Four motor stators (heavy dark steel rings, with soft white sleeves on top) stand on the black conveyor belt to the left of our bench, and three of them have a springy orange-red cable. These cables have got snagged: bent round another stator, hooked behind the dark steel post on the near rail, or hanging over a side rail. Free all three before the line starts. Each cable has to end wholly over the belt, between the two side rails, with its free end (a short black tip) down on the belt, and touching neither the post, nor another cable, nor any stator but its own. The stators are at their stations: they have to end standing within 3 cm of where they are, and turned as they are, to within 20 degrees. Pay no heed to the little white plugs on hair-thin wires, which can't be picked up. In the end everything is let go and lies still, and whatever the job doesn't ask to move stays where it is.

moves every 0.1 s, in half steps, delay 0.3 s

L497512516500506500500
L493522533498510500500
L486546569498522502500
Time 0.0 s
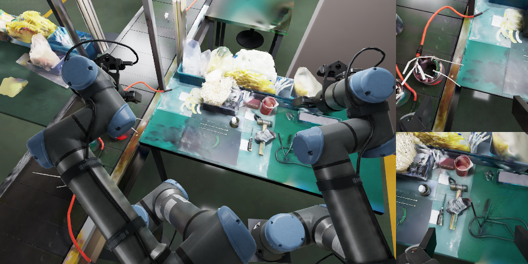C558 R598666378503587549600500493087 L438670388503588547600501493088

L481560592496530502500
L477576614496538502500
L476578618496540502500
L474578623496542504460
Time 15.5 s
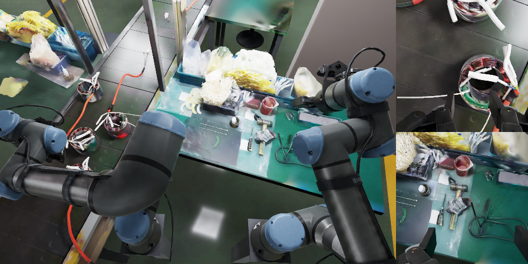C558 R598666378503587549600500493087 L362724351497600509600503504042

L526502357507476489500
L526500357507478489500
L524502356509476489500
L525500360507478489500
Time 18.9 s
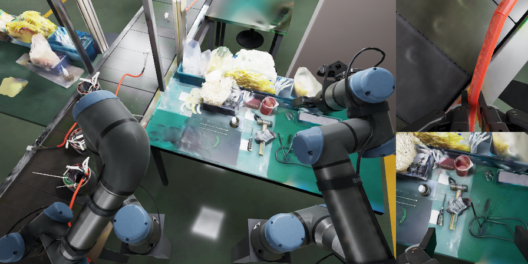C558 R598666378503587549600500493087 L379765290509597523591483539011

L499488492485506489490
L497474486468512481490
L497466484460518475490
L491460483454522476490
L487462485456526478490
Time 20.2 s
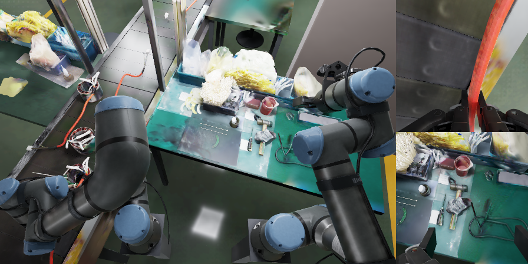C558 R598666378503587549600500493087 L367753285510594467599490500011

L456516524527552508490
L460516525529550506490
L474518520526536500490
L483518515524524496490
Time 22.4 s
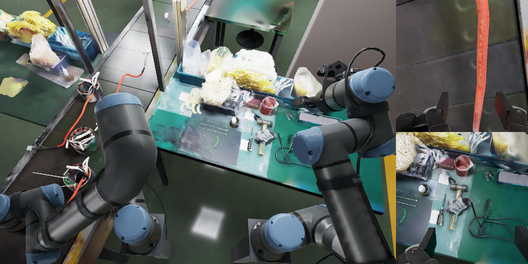C558 R598666378503587549600500493087 L354747292490599497584507446056

L496368498503500490518
L496398500501500492505
L498424500502500494500
L498466500
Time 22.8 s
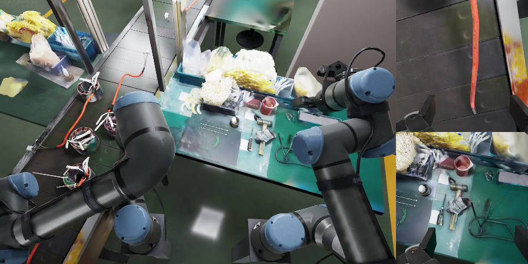C558 R598666378503587549600500493087 L353722292497600499584502446085

L500484500
hold
hold
hold
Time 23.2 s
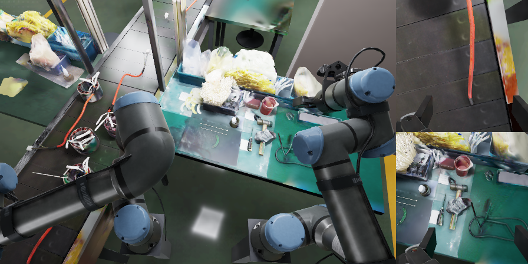C558 R598666378503587549600500493087 L353709292500600500584500446087

hold
hold
hold
hold
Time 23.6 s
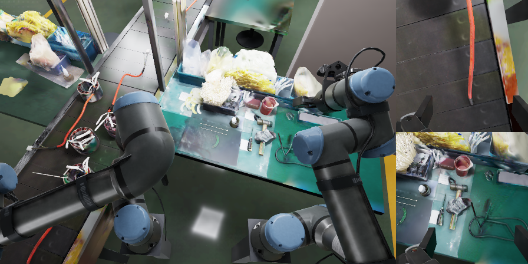C558 R598666378503587549600500493087 L353710292500600500584500446087

hold
hold
hold
hold
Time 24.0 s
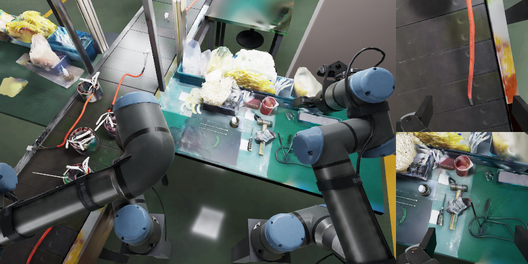C558 R598666378503587549600500493087 L353710292500600500584500446087

hold
hold
hold
hold
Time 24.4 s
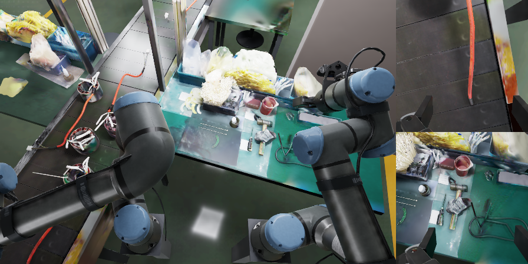C558 R598666378503587549600500493087 L353709292500600500584500446087

done
